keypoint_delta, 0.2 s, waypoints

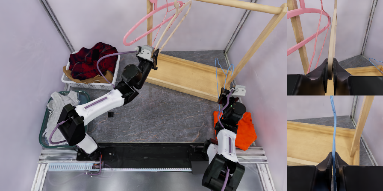R 397 773 459, 14 0 99, 99 0 -14, 4. L 36 563 548, 45 -28 85, 88 0 -47, 7. Camera 967, -3 87 49, 100 4 0

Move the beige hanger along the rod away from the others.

R500500500505500500496500501 L503505500499507501512507495
